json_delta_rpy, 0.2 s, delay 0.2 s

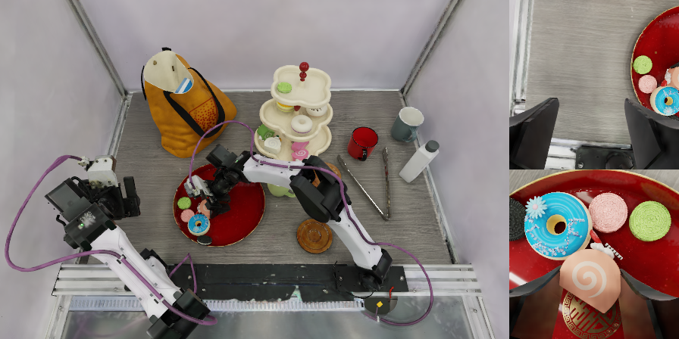R 217 182 30, -40 67 -62, 86 51 -1, 54. L 163 378 213, 76 7 -64, 9 -100 0, 71. Camera -176 13 961, 50 2 -87, 1 -100 -2

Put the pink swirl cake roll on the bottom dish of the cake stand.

{"right": {"position": {"x": -1.6, "y": -1.9, "z": 17.0}, "rotation": {"roll": -0.8, "pitch": 0.3, "yaw": 0.0}, "grip": 0.42}}
